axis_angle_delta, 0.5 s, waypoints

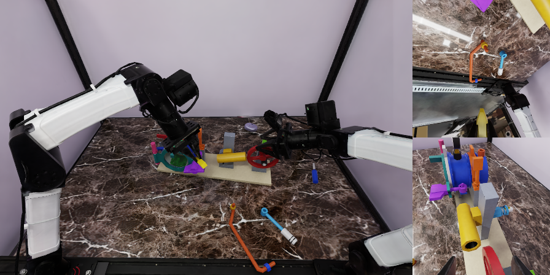R 323 -188 192, 40 80 -44, 91 -42 7, 52. L 209 17 236, -19 -48 -85, 55 -77 32, 9. Camera -173 -25 634, 76 3 -65, 2 -100 -2

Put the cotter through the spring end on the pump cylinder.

right position: 0.3 7.8 0.9; rotation: 0.21 -0.97 0.11 14.3; gripper: 5.2
left position: 3.1 1.9 2.3; rotation: -0.72 0.33 0.61 18.9; gripper: 0.0
